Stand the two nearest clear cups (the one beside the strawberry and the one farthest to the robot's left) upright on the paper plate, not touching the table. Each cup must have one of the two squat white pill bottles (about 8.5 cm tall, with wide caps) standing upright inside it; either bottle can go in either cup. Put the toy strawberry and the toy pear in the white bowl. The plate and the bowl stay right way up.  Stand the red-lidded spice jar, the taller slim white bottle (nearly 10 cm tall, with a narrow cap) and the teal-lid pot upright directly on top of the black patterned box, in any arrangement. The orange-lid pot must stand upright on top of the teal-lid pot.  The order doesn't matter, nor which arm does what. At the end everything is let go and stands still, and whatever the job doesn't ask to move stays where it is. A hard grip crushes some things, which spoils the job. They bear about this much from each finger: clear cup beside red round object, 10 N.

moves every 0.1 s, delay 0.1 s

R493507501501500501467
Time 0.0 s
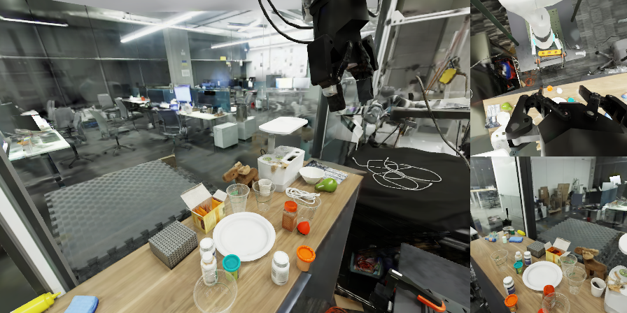C524 R547518329522595476418505442082e620449265

R486515501502500501467
R476525502503499503469
R469532501503499503479
R466535501503499504488
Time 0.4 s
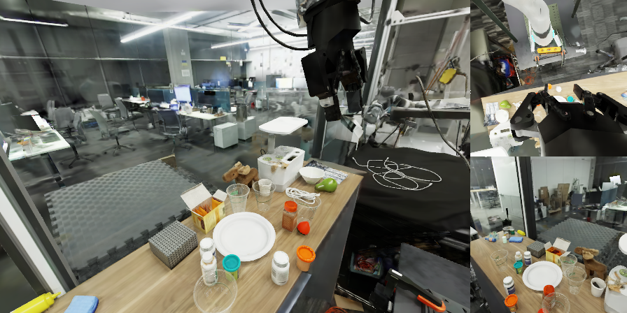C524 R543523330521596480419505441052e618449266

R464536500504500504500
R464536500504500505500
R464535500504500505500
R464535500504500506500
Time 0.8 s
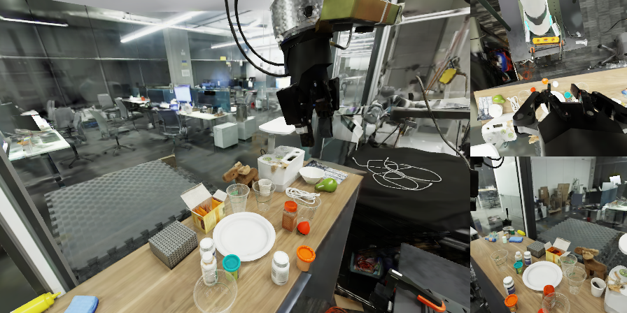C524 R532534331517597484421505439048e614449269

R464535500505500506500
R464535500505500506500
R465535500505500506500
R465535501505500506500
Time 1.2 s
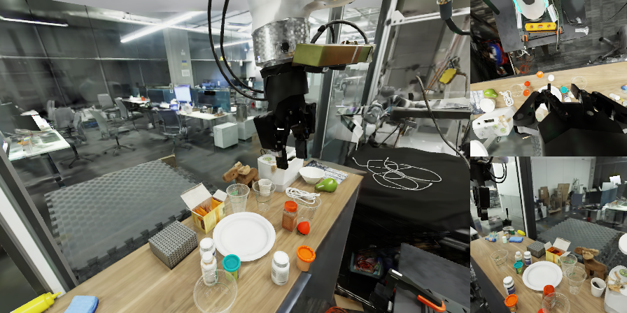C524 R522545332512599490421503438048e610449272

R466535502505500506500
R466536502506500506500
R466536503506500506500
R467536503507499505500
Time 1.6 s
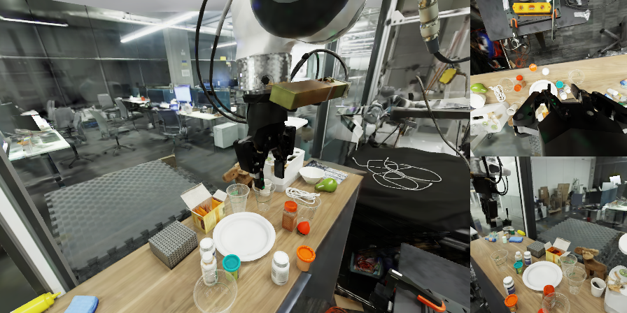C524 R511555333505600495422501438048e605449276

R467536504507499505500
R467536505507499505500
R467536505507499505500
R468537505507499505500
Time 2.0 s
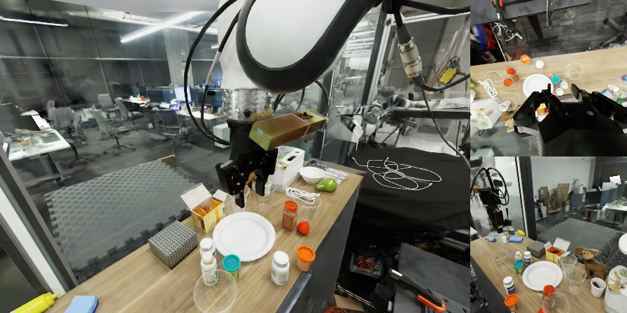C524 R502566334499600502423500436048e598450281

R467537505507499505500
R467538505507499506500
R467538505506499506500
R468539505506499505500
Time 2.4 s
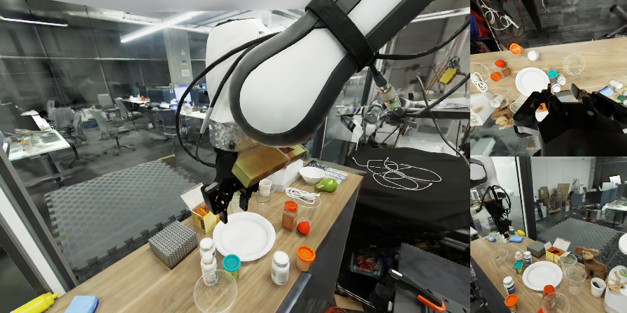C524 R493577335493599508424500435048e590453287

R468539505506499505500
R468540507505499505500
R468539508505499505500
R475528509504499503500
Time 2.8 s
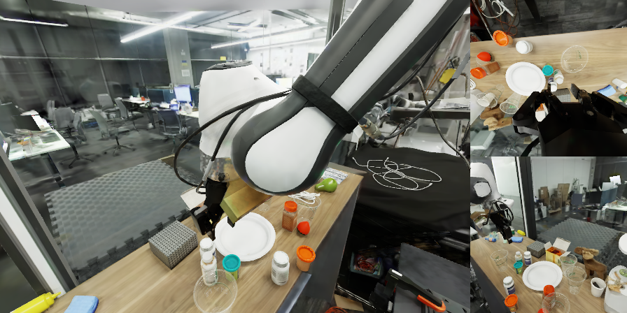C524 R485588335488598513425500433048e582457292

R479527510503500503500
R481523510503500503500
R483522510504500503500
R485519509503500502500
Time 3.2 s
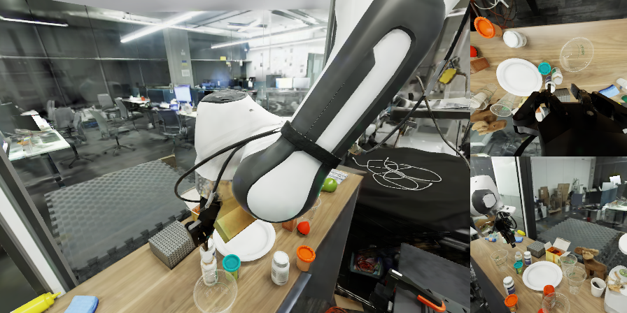C524 R481596337485598515426499433048e576461296

R487517508503500501500
R488514507
R490511508502500502500
R491510507
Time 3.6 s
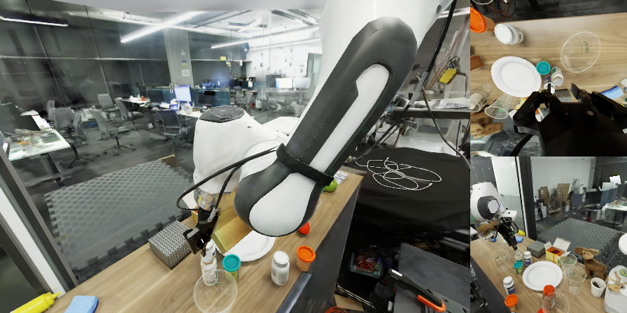C524 R479601338484597517426500432048e572464298

R492509507
R492509507503501501500
R492509507503501501500
R492507506
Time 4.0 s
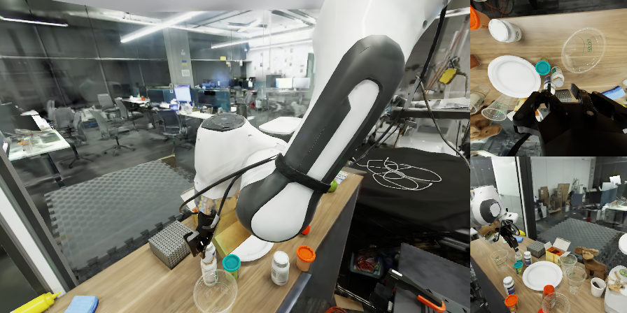C524 R479604339483597518426500432048e570465299

R493504505
R493502505
R494500505
R495499505
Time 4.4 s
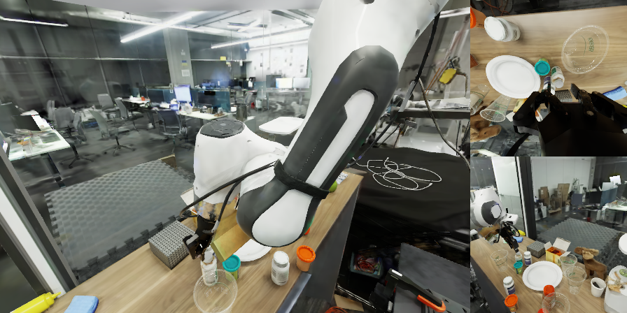C524 R478605339483597518426500432048e569466299

R495499505
R496500504
R497500503
R498501501
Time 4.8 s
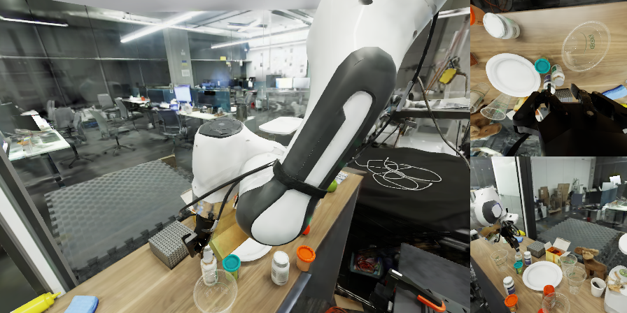C524 R477605340483597519426500433048e568467299

hold
hold
hold
hold
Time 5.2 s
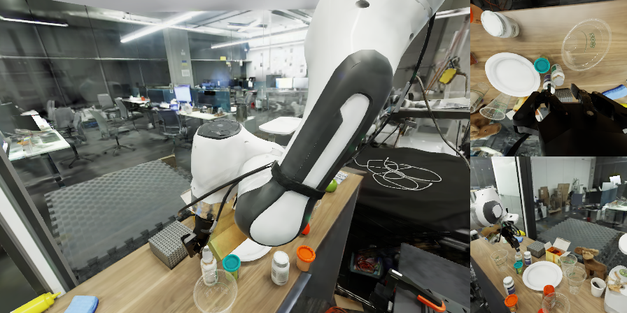C524 R477605340483597519426500433048e567468299

hold
R499509501
R497519502
R496527503
R494532504
R494524504
R495515503
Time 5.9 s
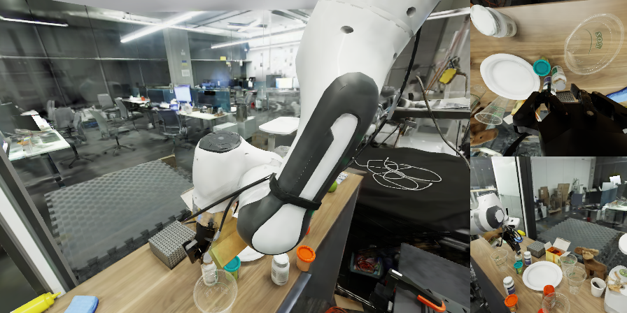C524 R476612340483597519426500433048e565470300

R496505502
R497500501
R498498501
hold
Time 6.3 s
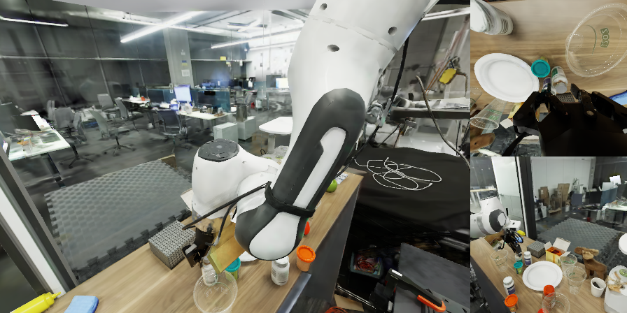C524 R475614341483597519426500433048e562473301

R500499500500500500460
R501499500500500500460
R501500500500500500460
R501500500500500500464
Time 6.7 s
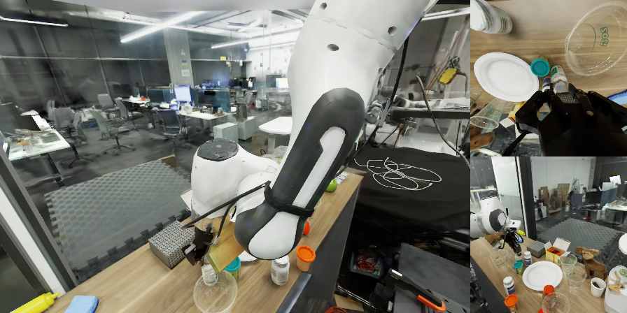C524 R475614341483597519426500433027e562473301

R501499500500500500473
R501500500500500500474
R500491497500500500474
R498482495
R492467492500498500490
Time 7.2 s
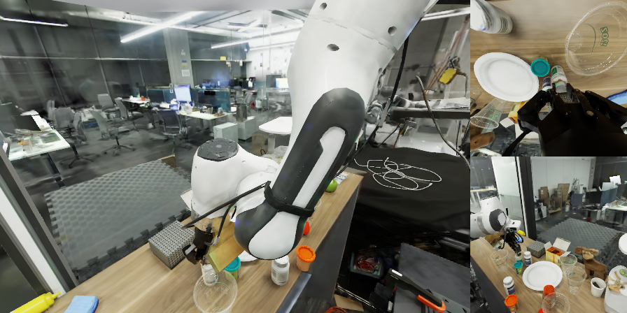C524 R475614341482597519426500433027e563472301

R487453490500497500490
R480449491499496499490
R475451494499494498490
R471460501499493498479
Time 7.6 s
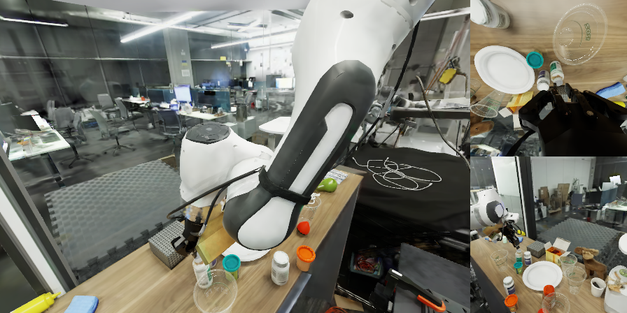C524 R468602339480596520428500431014e565469299

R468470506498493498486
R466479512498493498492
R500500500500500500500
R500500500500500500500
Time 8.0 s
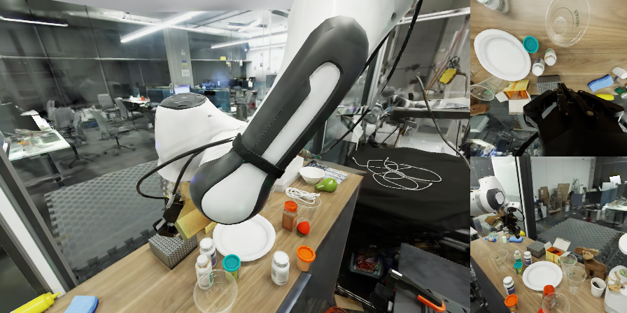C524 R460593342479596520431501428000e567468299

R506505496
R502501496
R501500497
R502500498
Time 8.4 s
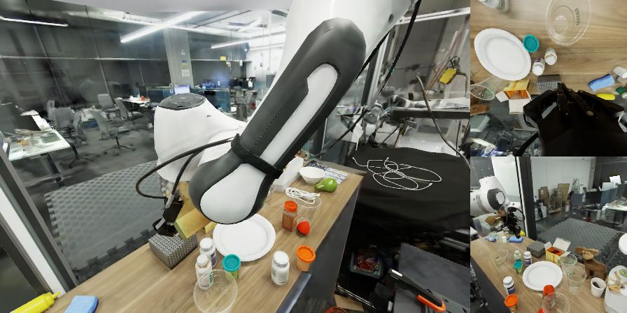C524 R461594342480596521431501428000e566468299

R510503495499500500540
R518507492499501500540
R529512488498502499540
R536514486498503499537
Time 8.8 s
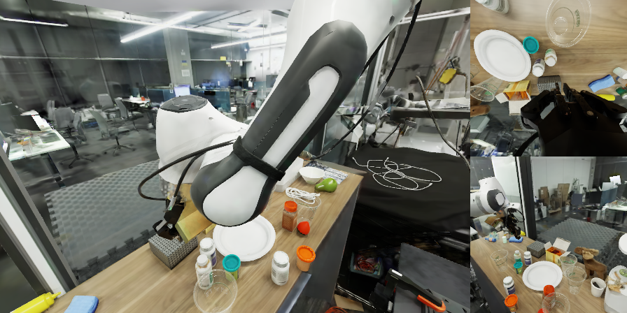C524 R463596340480596520430500428020e567468299

R532509487499502499528
R529510489499502499520
R524510491499502500511
R521511493499502500500
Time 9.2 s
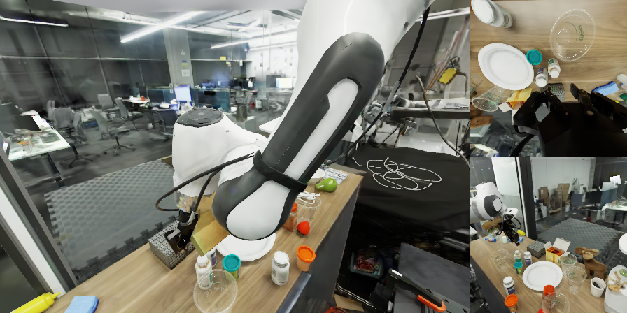C524 R470601338482596519429500430049e568467298

R516507495
R511507496
R506507498500501500500
R504508498
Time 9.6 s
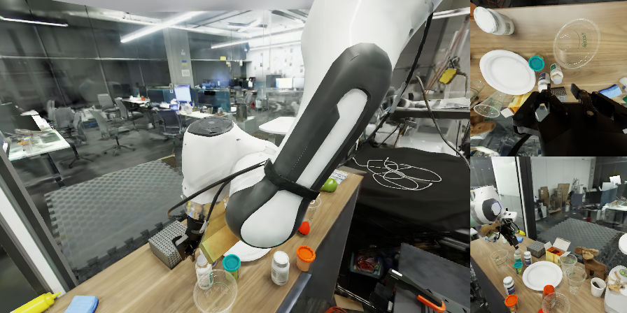C524 R473604337482597519428500431049e567467298

R502510499
R501512499499501500500
R501513499
R500512500
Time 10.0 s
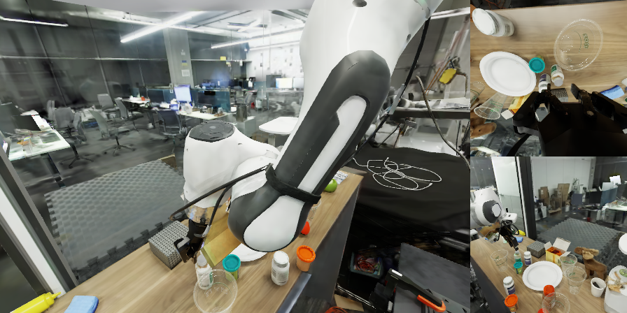C524 R474606337482597519427500432049e567468298

R499508500
R498505500
R497503500
R497502500
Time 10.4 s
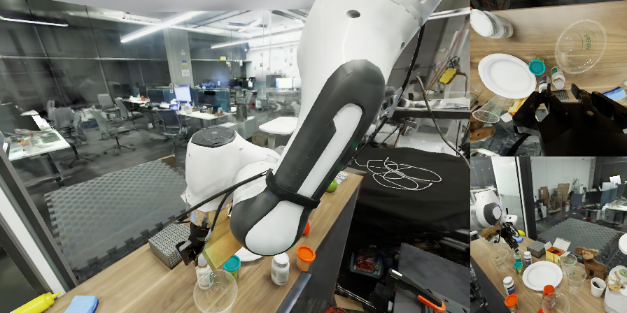C524 R474608337483597518427500432049e566469299

R497502500
R497502500
R498502501
R498501501
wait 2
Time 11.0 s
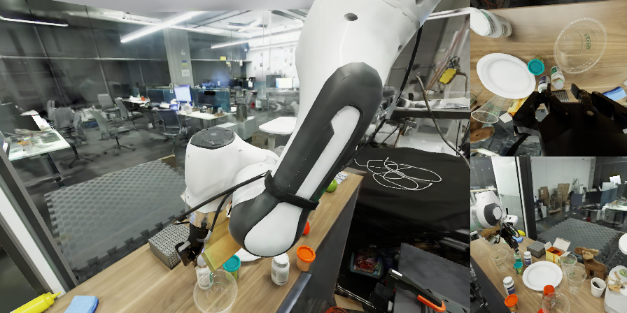C524 R473608337482597518427499432049e565469299

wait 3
R499507502
R497514504
R495521506
R494525506
